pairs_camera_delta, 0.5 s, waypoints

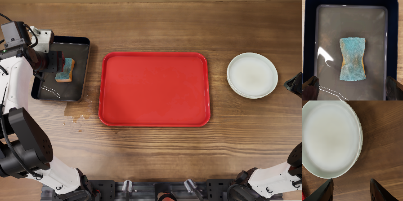R 460 -44 828, -19 -10 98, 86 46 21, 40. L -333 -134 857, 2 -15 99, 100 2 -2, 71. Camera 907, -1 -31 -95

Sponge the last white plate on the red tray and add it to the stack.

R: position x=+1 y=-1 z=-1 rotation rx=+0.3 ry=+0.4 rz=-0.1 grip=+1 | L: position x=+0 y=-1 z=+0 rotation rx=+0.2 ry=-0.1 rz=+0.0 grip=+1
